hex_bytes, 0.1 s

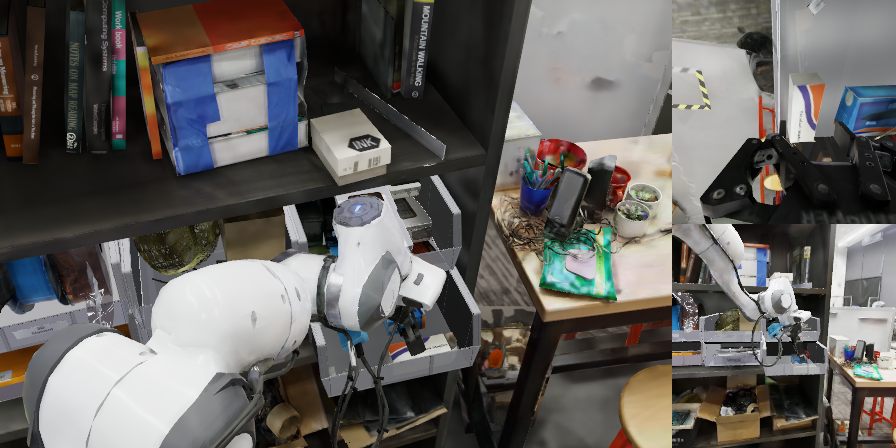R 125 930 743, 28 95 13, -25 -6 97, 60. Camera 1013, 0 67 74, 100 0 0

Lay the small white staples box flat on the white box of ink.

7FC81185980080080054C
